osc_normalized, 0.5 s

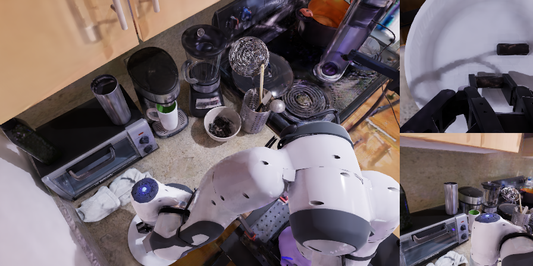R 394 323 32, -8 10 -99, 33 94 7, 36. Camera 202 303 1006, 33 -32 -89, -70 -72 0

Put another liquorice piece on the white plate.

[-0.001, 0.010, -0.051, 0.000, 0.000, 0.000, 1.00]
